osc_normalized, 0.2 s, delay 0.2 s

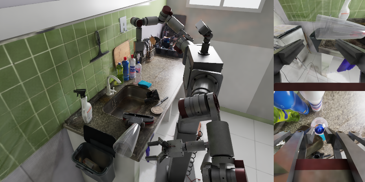R 411 -391 359, 1 1 -100, -86 -50 -1, 27. L 252 467 228, 93 -1 -36, -2 -100 -3, 82. Camera 218 1063 1040, 12 -82 -56, -99 -14 0

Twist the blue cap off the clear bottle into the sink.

[0.000, -0.003, 0.064, 0.000, 0.000, 0.000, 1.00, 0.014, -0.042, 0.075, 0.055, -0.075, -0.047, -0.98]
